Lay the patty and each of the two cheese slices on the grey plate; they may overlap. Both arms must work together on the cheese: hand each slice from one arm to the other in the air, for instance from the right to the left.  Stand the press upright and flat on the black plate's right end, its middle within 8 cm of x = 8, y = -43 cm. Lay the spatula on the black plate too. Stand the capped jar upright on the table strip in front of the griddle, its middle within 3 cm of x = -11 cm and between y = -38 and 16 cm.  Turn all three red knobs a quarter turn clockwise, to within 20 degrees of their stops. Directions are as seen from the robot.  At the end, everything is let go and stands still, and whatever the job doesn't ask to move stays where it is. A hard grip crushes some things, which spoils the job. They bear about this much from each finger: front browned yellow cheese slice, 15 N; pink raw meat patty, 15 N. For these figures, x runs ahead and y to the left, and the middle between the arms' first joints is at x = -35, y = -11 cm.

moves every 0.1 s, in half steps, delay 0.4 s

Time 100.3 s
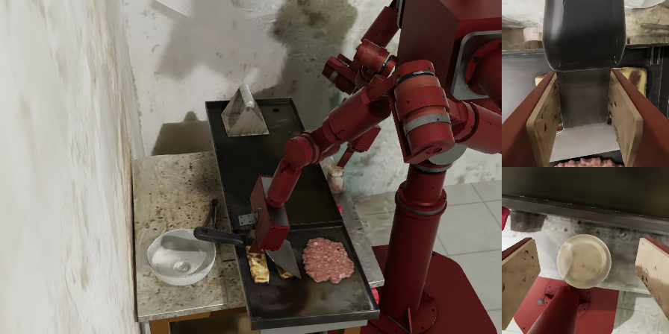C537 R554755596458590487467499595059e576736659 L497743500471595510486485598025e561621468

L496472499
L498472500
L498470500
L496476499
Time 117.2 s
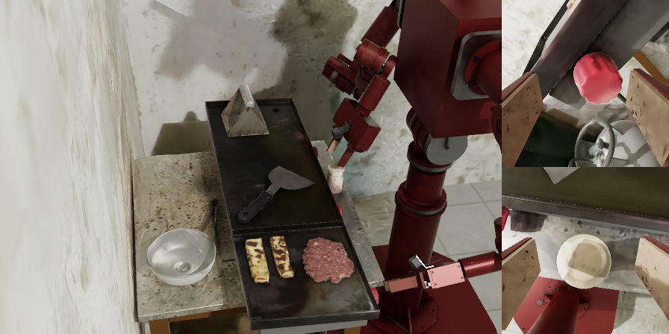C537 R554755596458590487467499595059e576736659 L574767492403517485502573568050e654718443

hold
hold
L499502506504500501500e501502504
L497506520512500502500e504510513
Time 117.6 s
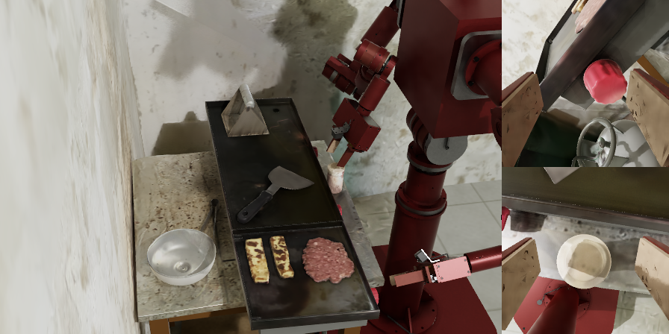C537 R554755596458590487467499595059e576736659 L576763493403517485502573568050e658716443

L494508540524500502500e507518523
L489512557534500503500e509526536
L485516573542500504500e511532548
L483516586550500506500e516536557
L484514595556500505500e518536567
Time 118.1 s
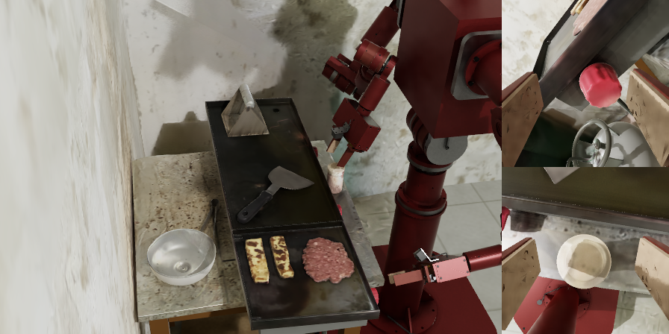C537 R554755596458590487467499595059e576736659 L576764495403517486502568573050e658717445

L483514601558500503500e519536574
L480512606561498501500e518534582
L480508606563496499500e519530588
L480506606565496498500e519524588
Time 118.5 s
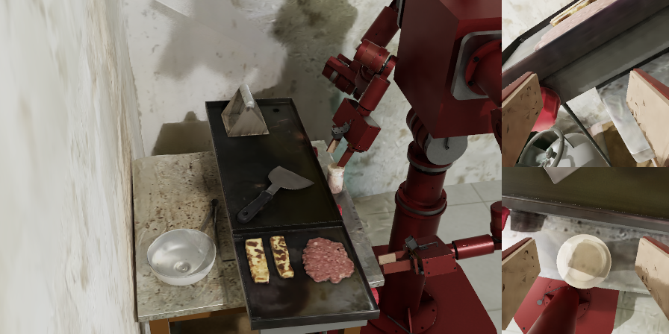C537 R554755596458590487467499595059e576736659 L572767511402518492500540592050e661724455

L480504602563496498500e517518588
L481502596559494497500e515514587
L482502588555494494500e514508583
L486500581550496493500e513504573
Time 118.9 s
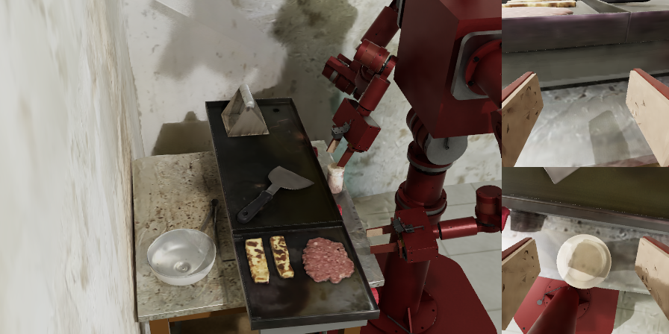C537 R554755596458590487467499595059e576736659 L569769530402519498498500600050e664730470

L488498567543496494500e510500564
L490498555535496495500e508498554
L492500539525496496500e506498539
L496500524514498498500e503498523
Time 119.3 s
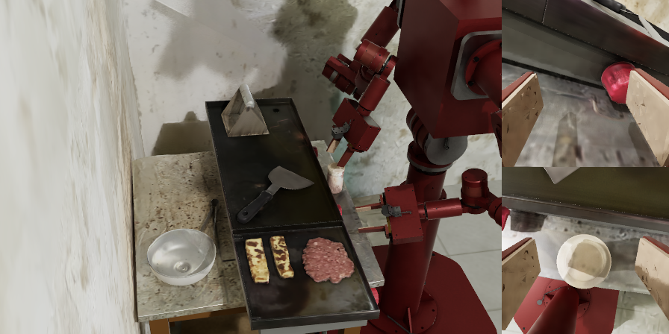C537 R554755596458590487467499595059e576736659 L564770553402522504493452588050e667733489

L498500510e501498508
hold
hold
hold
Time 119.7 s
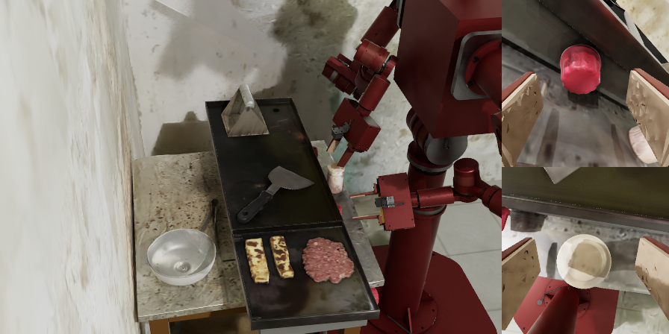C537 R554755596458590487467499595059e576736659 L562770562403523507490435575050e669733499

hold
L490504498
L478508499
L474510498
L472508498
L474510498
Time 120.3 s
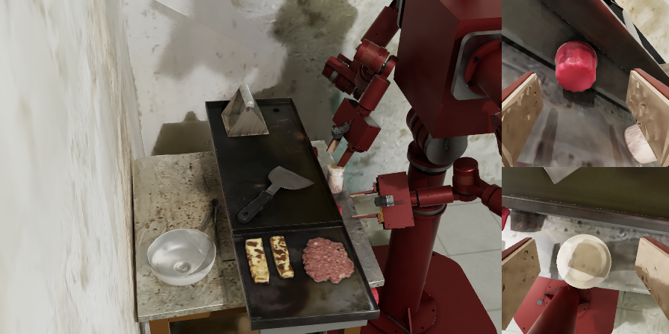C537 R554755596458590487467499595059e576736659 L562770564403523507489433573050e669733500

L474510500
L476508500
L486504500500500500493
L496500499500500500493
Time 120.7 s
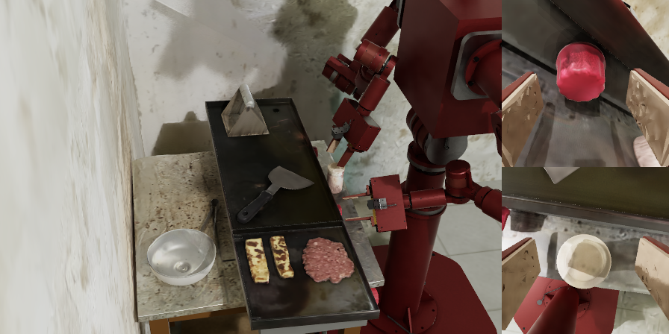C537 R554755596458590487467499595059e576736659 L557773563403524507489433573050e666734501

L500500500500500500485
L500500500500500500485
L500500498500500500485
L500500500500500500485
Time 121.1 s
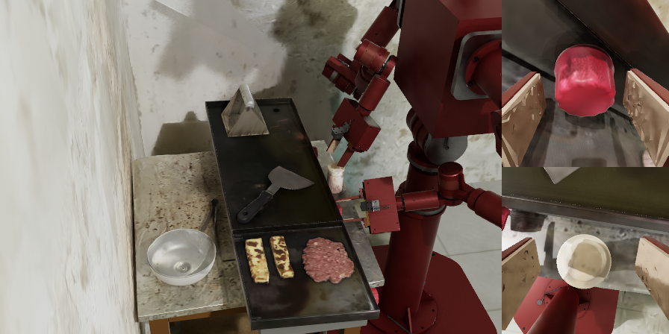C537 R554755596458590487467499595059e576736659 L554774563403524507489433573046e663736502

L500500500500500500493
L500500500500500500493
L500500500455512501493
L500500500410522506490
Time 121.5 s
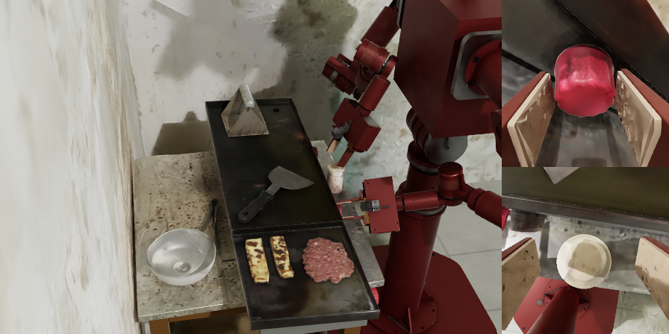C537 R554755596458590487467499595059e576736659 L554774563403524508489433573035e663736502

L500500498402524507490
L500500500400524507490
L502502500445516518490
L502502500490510529490
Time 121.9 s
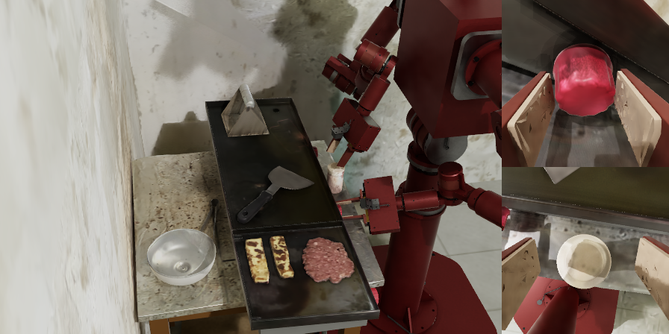C537 R554755596458590487467499595059e576736659 L554774563403524508495452588035e663735502

L500500498454512523490
L498498498413514515490
L500500500420510510490
L500500500432508508490
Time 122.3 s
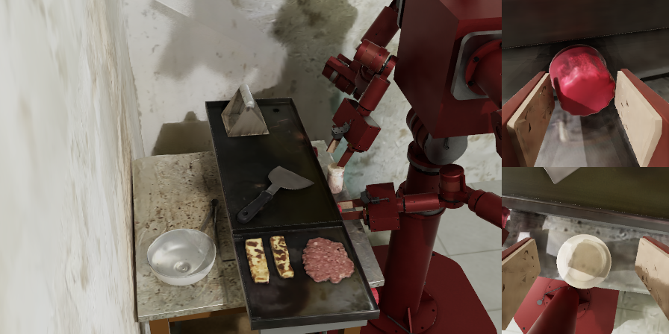C537 R554755596458590487467499595059e576736659 L554774563402518509509502600036e663736502

L500500500445506506490
L500502498457504504490
L498500500469504503490
L500500500479502503490
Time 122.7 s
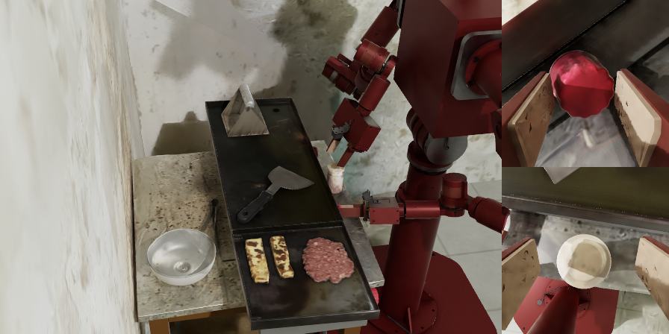C537 R554755596458590487467499595059e576736659 L554774564401512511516554583035e662736501

L500500498490500500514
L498500498496500499510
hold
hold
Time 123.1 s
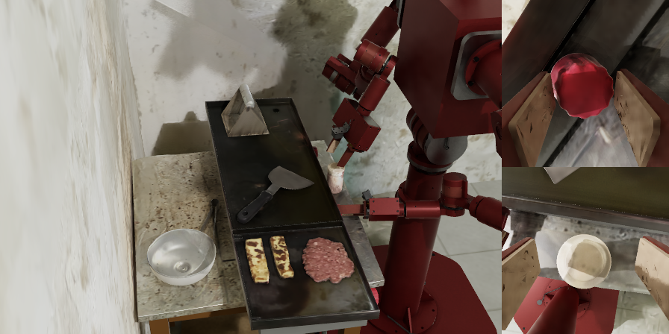C537 R554755596458590487467499595059e576736659 L554774564401512511516576563035e663735502

hold
hold
L512498500
L525496498
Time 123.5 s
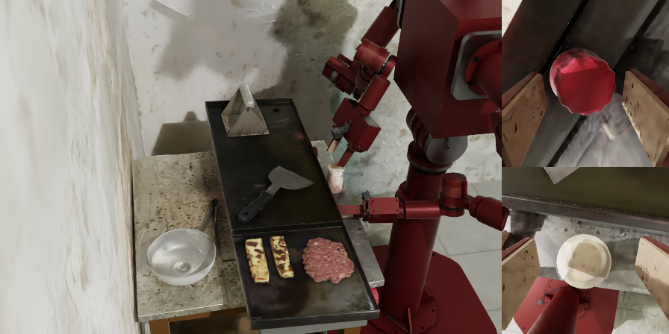C537 R554755596458590487467499595059e576736659 L554774563401512510516578560045e664735502

L527494496
L525496498
L518498499
L514488500
L514478502
L514476502
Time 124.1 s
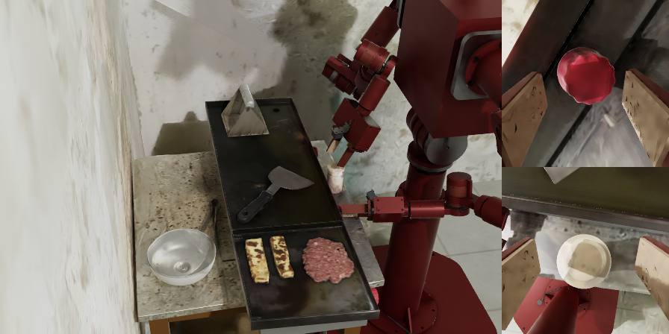C537 R554755596458590487467499595059e576736659 L557773563401512510516578560045e666734502

L514476502
L514476502
L516476502
L514478502
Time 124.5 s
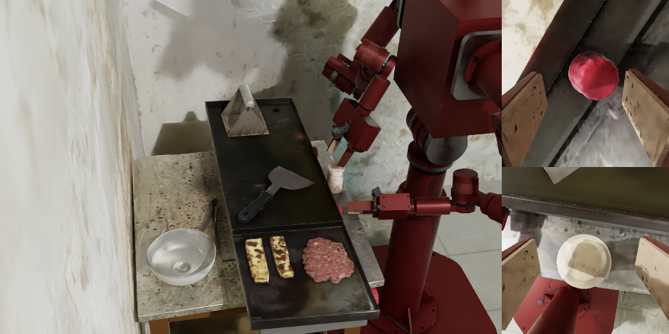C537 R554755596458590487467499595059e576736659 L560770563401512510515578561045e670733501

L508488501
hold
hold
hold
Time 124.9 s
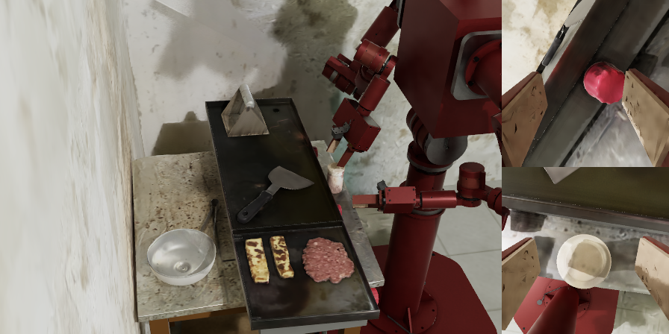C537 R554755596458590487467499595059e576736659 L563764563401512510515578561045e673731501

hold
hold
hold
hold
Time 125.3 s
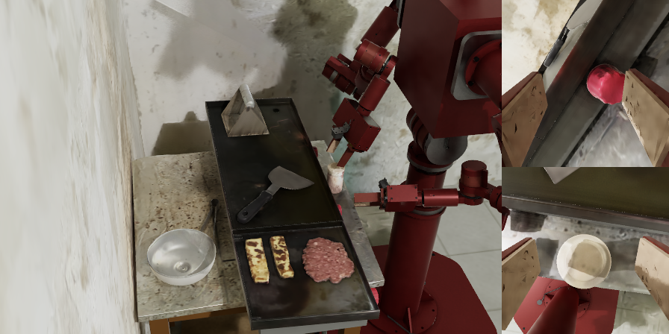C537 R554755596458590487467499595059e576736659 L564764563401512510516578561045e674730500

hold
hold
hold
hold
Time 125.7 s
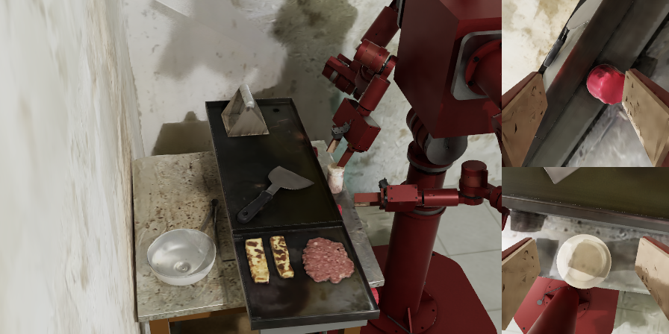C537 R554755596458590487467499595059e576736659 L564764563401512510516578561045e674730500

hold
hold
hold
hold
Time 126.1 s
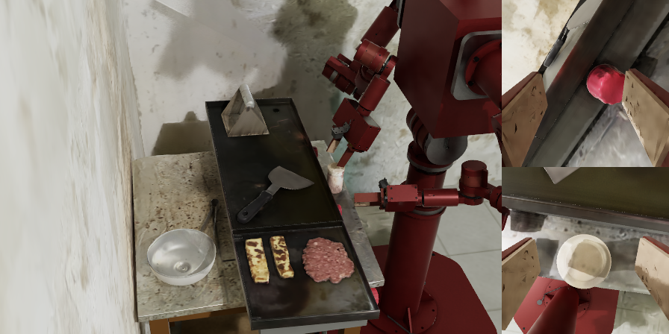C537 R554755596458590487467499595059e576736659 L564764563401512510516578561045e674730500

done
